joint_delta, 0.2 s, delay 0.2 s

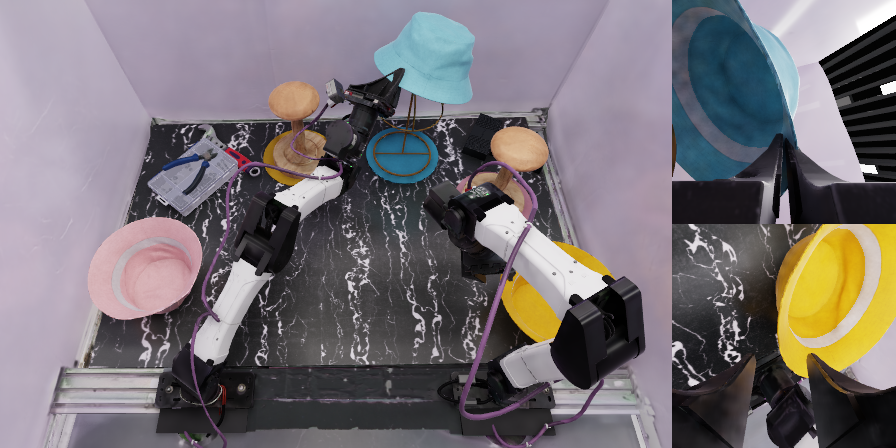R joints 28 83 68 -83 33 37, 194 -286 154, 15 -54 -83, -15 -84 52, 45. L joints -33 154 128 59 -4 -102, 577 -100 323, 74 -40 54, -33 48 81, 1. Camera -156 16 958, 50 2 -86, 0 -100 -2

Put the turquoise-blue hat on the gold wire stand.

R500498500499500501499 L502525498520502503499
